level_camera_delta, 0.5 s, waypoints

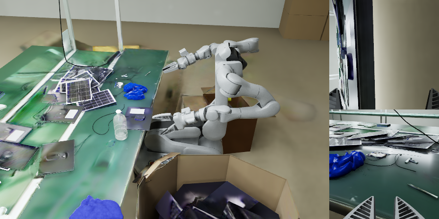R 2 973 1936, -91 35 -21, -23 -1 97, 26. L -39 1061 1379, -92 38 12, 37 92 -7, 119. Camera 1037, 0 56 83, 100 0 0

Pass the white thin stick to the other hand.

R423498605499432501501
